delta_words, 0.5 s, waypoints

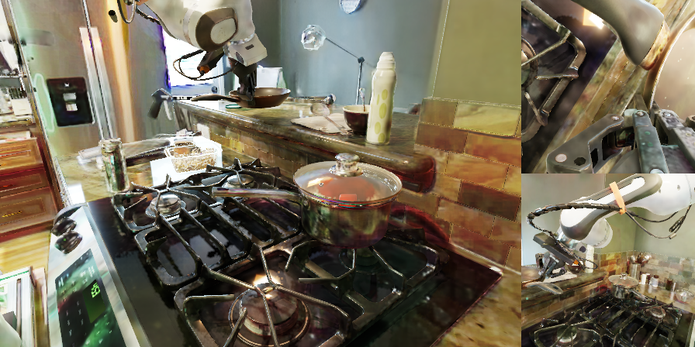R -29 135 966, 14 85 50, 24 -52 82, 5. Camera 377, -1 36 93, 100 2 0

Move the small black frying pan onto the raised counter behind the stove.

R right 34 down 5 away 68 tipnear 1 cw 2 tipleft 1 close 5
